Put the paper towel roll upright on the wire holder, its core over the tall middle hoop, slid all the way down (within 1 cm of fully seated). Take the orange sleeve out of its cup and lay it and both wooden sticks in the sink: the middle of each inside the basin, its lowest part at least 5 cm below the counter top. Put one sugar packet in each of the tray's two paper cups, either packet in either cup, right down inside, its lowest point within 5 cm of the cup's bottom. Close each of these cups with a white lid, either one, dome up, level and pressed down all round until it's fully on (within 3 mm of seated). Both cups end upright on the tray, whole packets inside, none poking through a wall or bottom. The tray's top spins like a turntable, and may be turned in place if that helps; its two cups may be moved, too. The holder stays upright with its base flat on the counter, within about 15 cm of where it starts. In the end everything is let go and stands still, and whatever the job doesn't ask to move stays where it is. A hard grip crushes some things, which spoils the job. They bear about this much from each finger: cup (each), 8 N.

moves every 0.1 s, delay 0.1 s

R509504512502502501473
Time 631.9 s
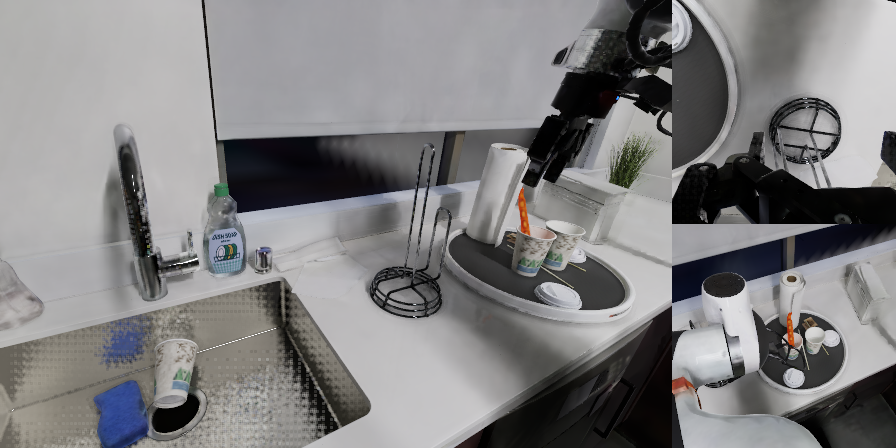C523 R585541385484598508422493438083e646457272

R517509523505505502473
R525513534507507502474
R522513528506505502488
R524513529506505501500
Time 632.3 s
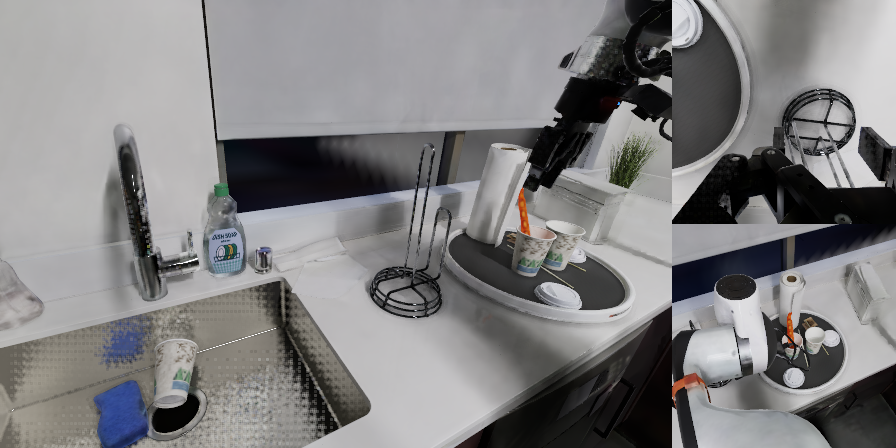C523 R591543392482598513419493442056e646457273

R524513532507505501500
R527513536508506502500
R522511529507504501500
R523512529507504501500
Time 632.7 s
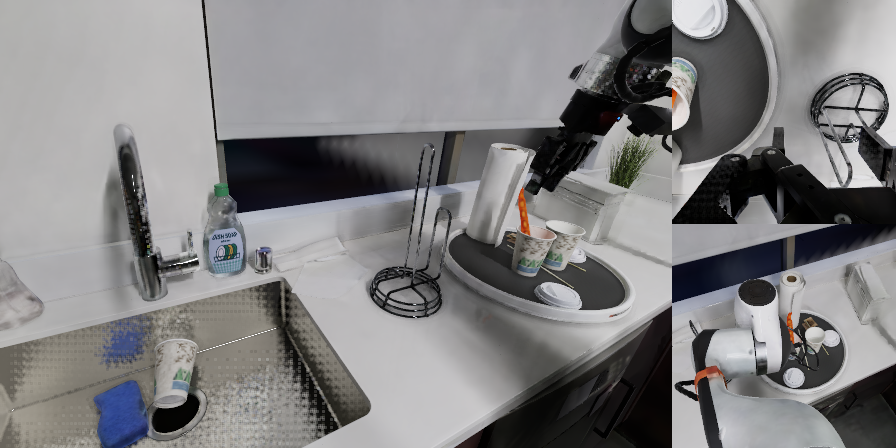C523 R597546400482596520415495447056e645457276

R523512531507505501500
R526512536508506502500
R521510529506504502500
R521511530506504502500
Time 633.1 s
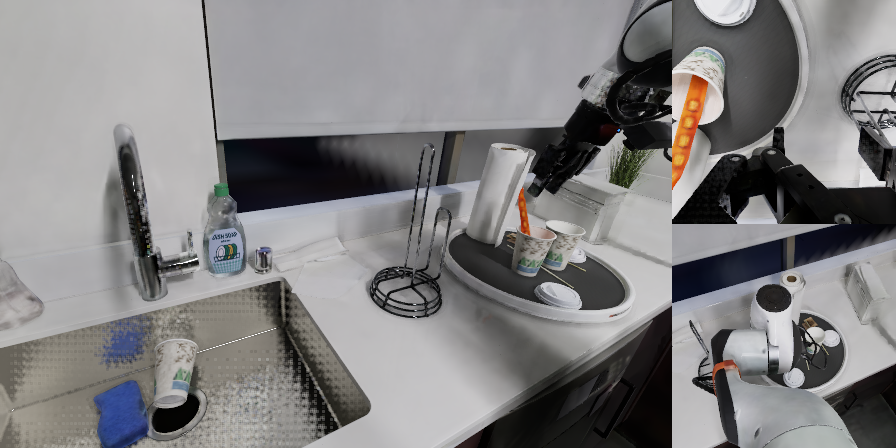C523 R605550410482594529412498453056e644457280

R521512532507505503500
R524512536508506504500
R519510529506505503500
R521512530506505503500
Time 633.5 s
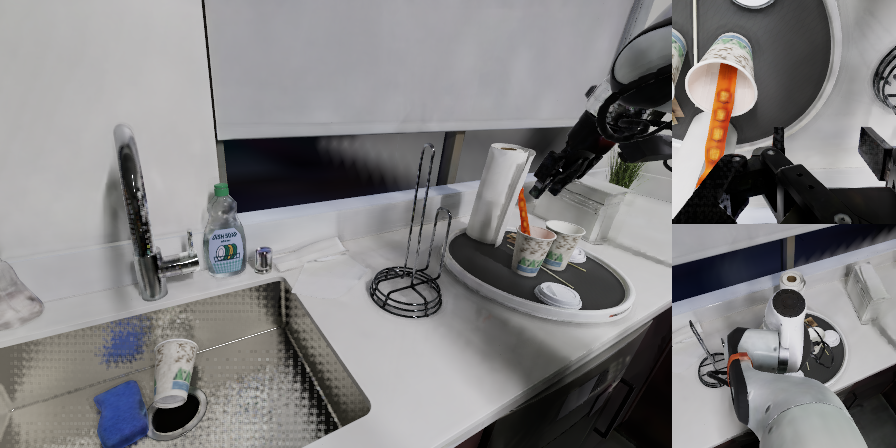C523 R612554419482592536409498458056e643458286

R521511533507505503500
R523510536508506503500
R520509532506505502500
R517507530505504502500
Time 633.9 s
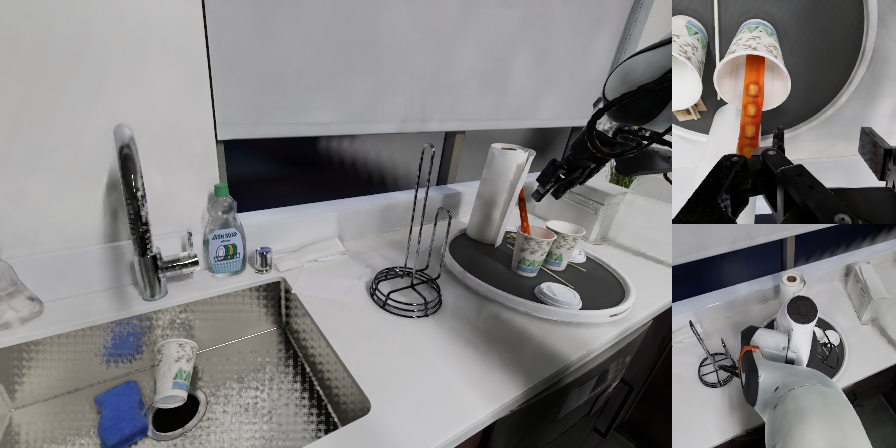C523 R619558427482589543407499463056e642458291

R514505528505503502500
R513503527505503502500
R512503524505503501500
R510502521504502501500
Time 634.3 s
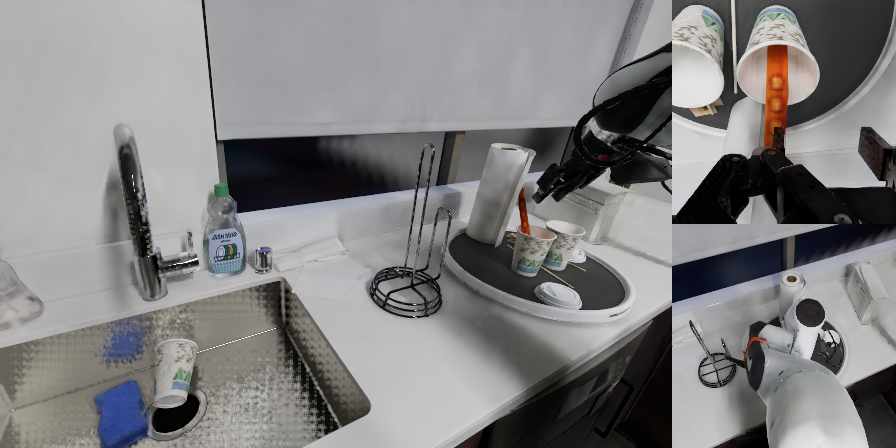C523 R623560433482587546406498467056e640459296

R508501518503502501500
R507500517503502501500
R507499516503502501500
R507500516503501501500
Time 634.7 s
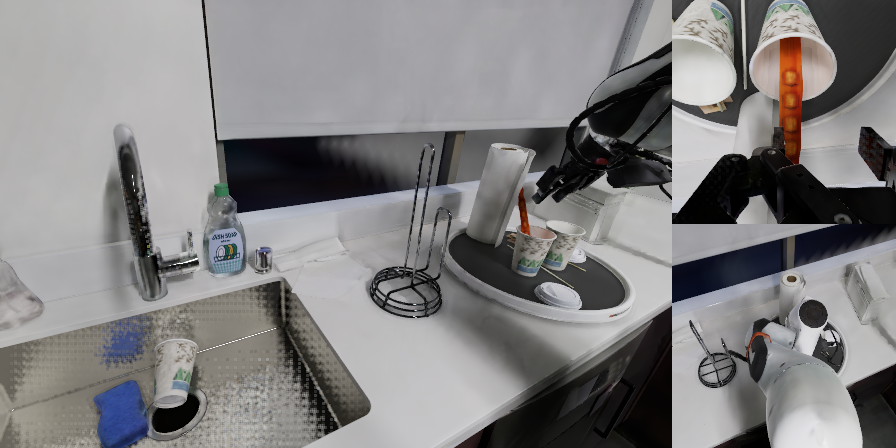C523 R625561436482586548405498469056e639460299

R507500515503501500500
R506499513503501500500
R504499511
R502498509
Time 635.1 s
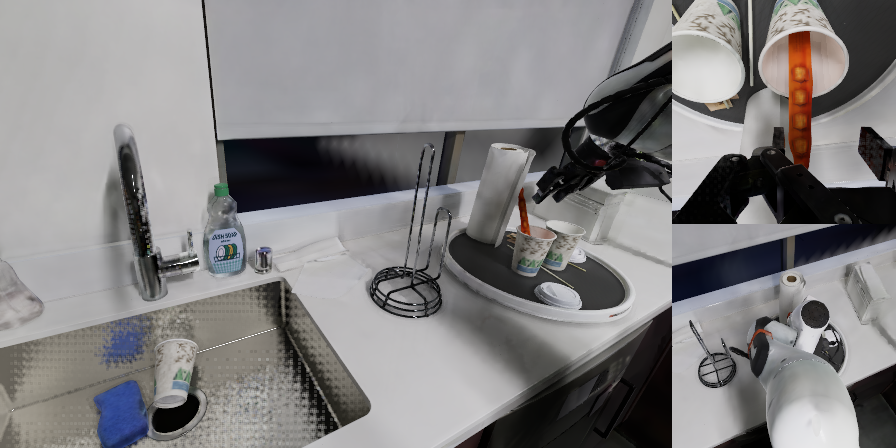C523 R626562438483585550405498470056e639461301

R501497508
R501496508
R501496508
R501498506
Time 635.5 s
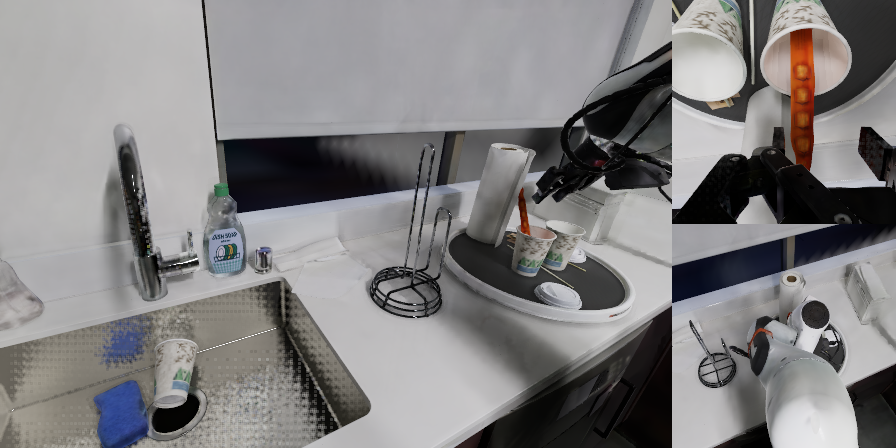C523 R626562439483585551405498470056e639461301

R501499504
R500500502
hold
hold
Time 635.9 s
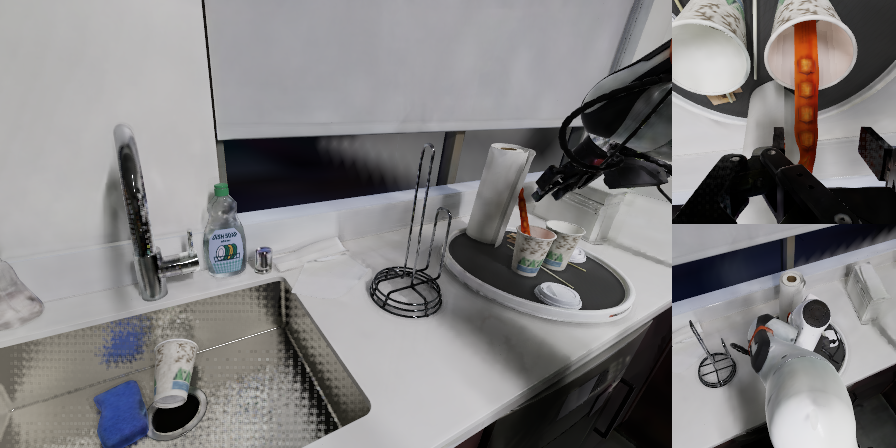C523 R627561440483584551405499470056e638461302

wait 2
R496505512496504499500
R494509523494507499500
R493512529491509498500
R494518528492507498500
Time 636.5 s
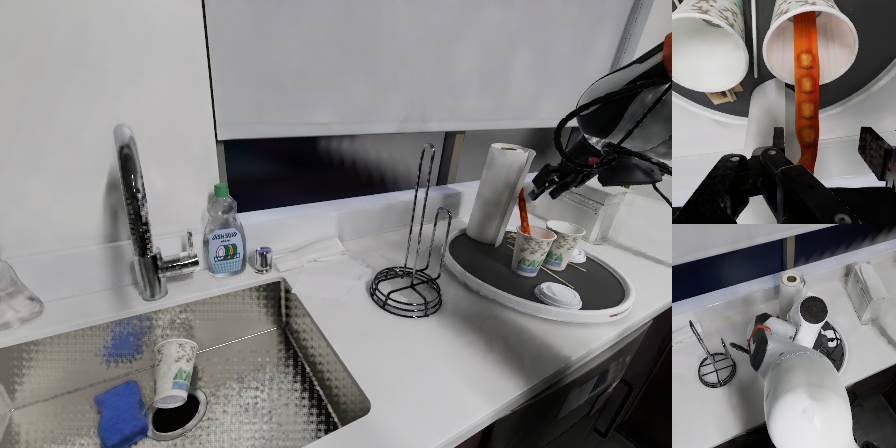C523 R625562444485586549403498474056e637463306

R497520523494505498500
R499519517496503498500
R500516511497503498500
R500511507497503499500
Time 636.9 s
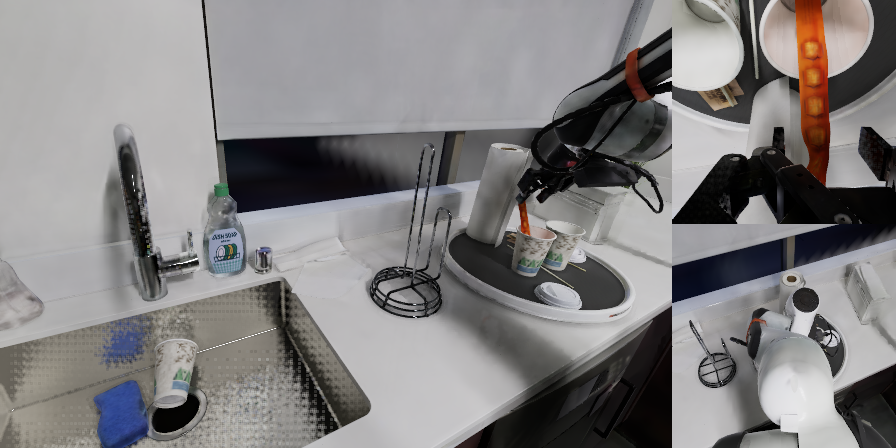C523 R624568450488588547403499477056e634466313

R499507505498503500500
R499506505
R499506505
R499507505
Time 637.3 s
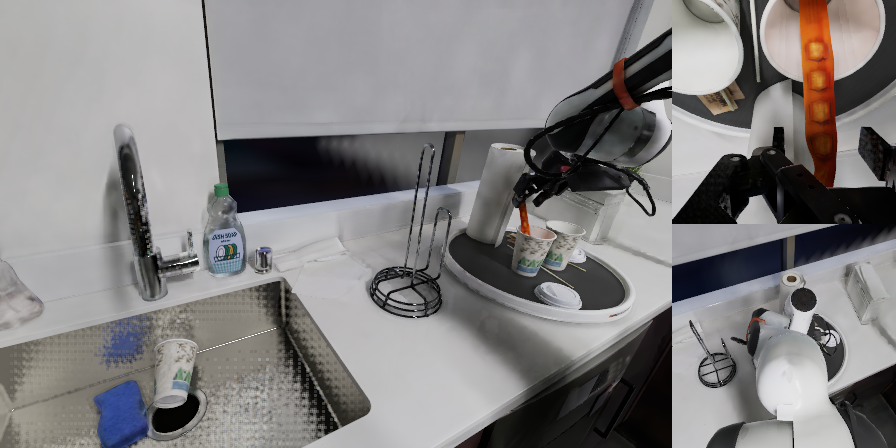C523 R624570452488588546403499477056e633468316

R499505504
R499503503
R499501502
hold
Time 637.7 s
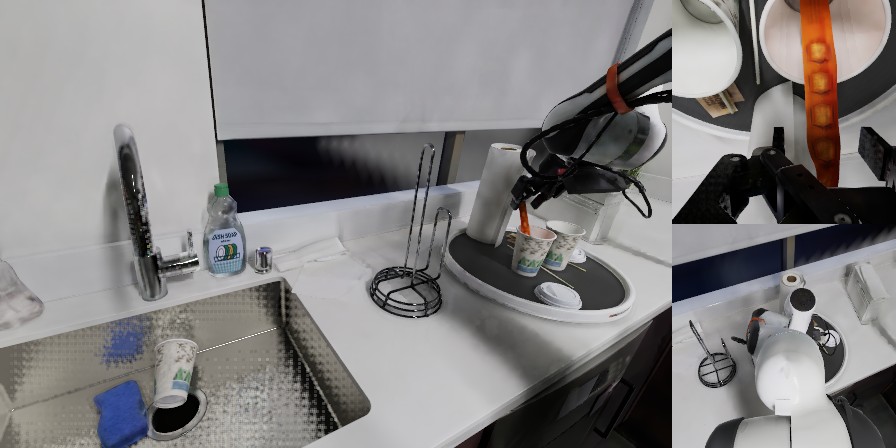C523 R624572453489588546403499477056e632468318

hold
hold
hold
hold
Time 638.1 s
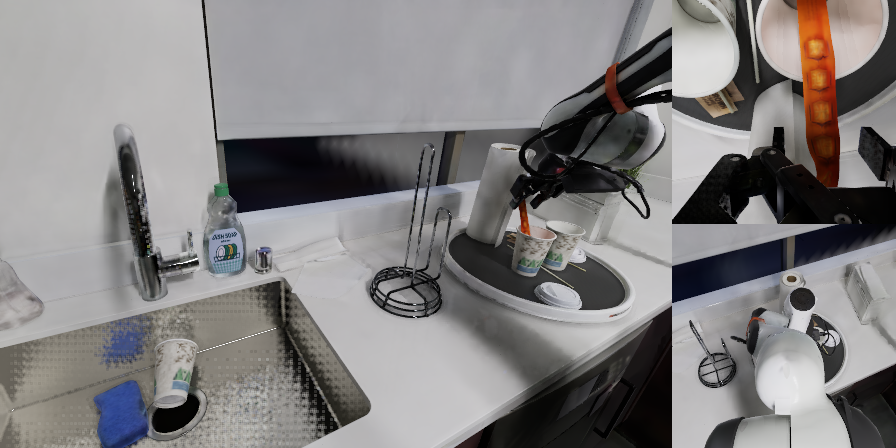C523 R624572453489588546402498479056e632469318

hold
R501500499499500499460
R501500499499499499460
R501500499499499499460
